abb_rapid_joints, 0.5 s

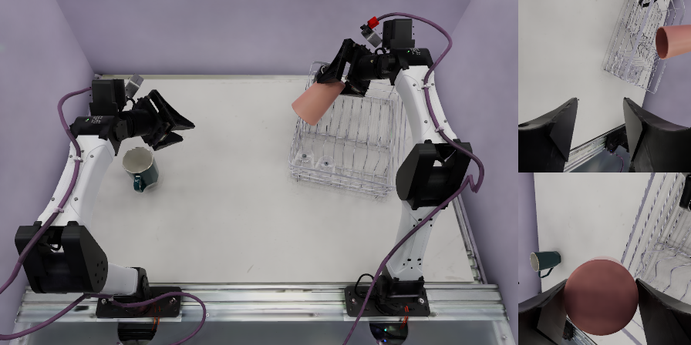R joints 2 120 121 -50 -37 24, 500 -176 253, 51 62 -60, 8 -73 -68, 67. L joints 0 81 72 -37 33 -41, 354 195 251, 59 -54 -60, 18 -64 75, 49. Camera -165 16 968, 49 -1 -87, 0 -100 1
T_ROB_R: MoveAbsJ [1.5,119.7,120.8,-49.6,-36.9,23.7], vmax, fine, tool0;
T_ROB_R: g_MoveTo 67.2;
T_ROB_L: MoveAbsJ [0.3,80.7,72.3,-36.9,32.6,-40.7], vmax, fine, tool0;
T_ROB_L: g_MoveTo 48.9;

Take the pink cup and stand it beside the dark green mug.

T_ROB_R: MoveAbsJ [5.2,113.3,96.0,-13.9,-58.7,51.5], vmax, fine, tool0;
T_ROB_R: g_MoveTo 26.2;
T_ROB_L: MoveAbsJ [-10.4,73.6,55.7,-1.5,28.2,-71.2], vmax, fine, tool0;
T_ROB_L: g_MoveTo 50.4;
